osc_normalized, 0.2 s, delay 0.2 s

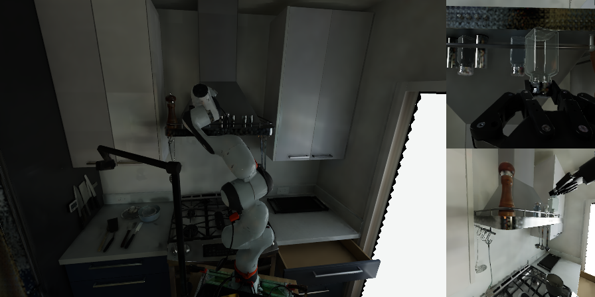R 341 338 919, 88 28 -37, -31 95 -2, 35. Camera -803 -41 1051, 94 20 -29, 21 -98 1

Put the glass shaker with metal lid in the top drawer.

[0.032, -0.114, -0.134, 0.002, 0.055, -0.082, 1.00]
